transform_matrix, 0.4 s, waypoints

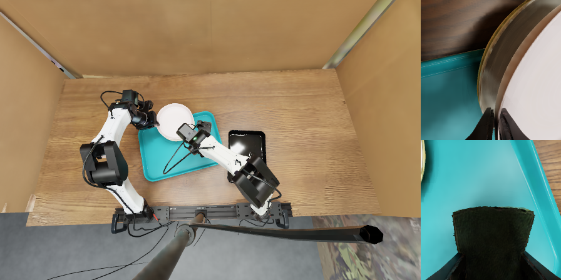R 309 -17 84, 36 -8 -93, -16 -99 2, 39. L 416 215 83, 17 -35 -92, 8 -93 37, 3. Camera 23 -49 940, 33 0 -94, -3 -100 -2
right matrix: 0.919 -0.165 0.357 0.309 -0.145 -0.986 -0.081 -0.017 0.365 0.023 -0.931 0.084; gripper: 0.039
left matrix: 0.983 0.080 0.168 0.416 0.136 -0.926 -0.352 0.215 0.127 0.369 -0.921 0.083; gripper: 0.003

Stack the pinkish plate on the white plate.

right matrix: 0.923 -0.159 0.351 0.309 -0.140 -0.987 -0.080 -0.017 0.359 0.024 -0.933 0.084; gripper: 0.029
left matrix: 0.980 0.077 0.183 0.416 0.139 -0.923 -0.358 0.214 0.141 0.376 -0.916 0.089; gripper: 0.000
